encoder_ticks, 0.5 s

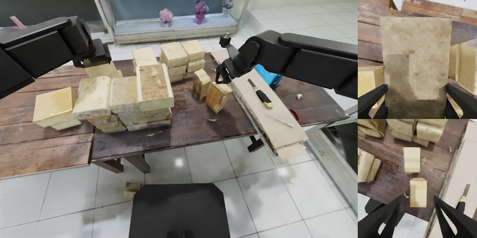R joints -68 42 84 -97 -76 -22 62, 611 -169 182, 31 20 -93, 54 -84 0, 70. L joints 66 -40 -73 75 78 52 -62, 694 333 176, 35 12 -93, 33 -94 0, 80. Torso joints 59. Base. Camera 215 25 545, 51 -3 -86, -2 -100 2
1271,2531,2999,942,1189,1796,2748,70,2796,1590,1213,2903,2931,2641,1347,80,59,0,0,2048

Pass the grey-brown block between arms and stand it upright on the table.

1271,2531,2999,942,1189,1796,2748,70,2832,1589,1204,2926,2931,2666,1301,78,59,0,0,2048
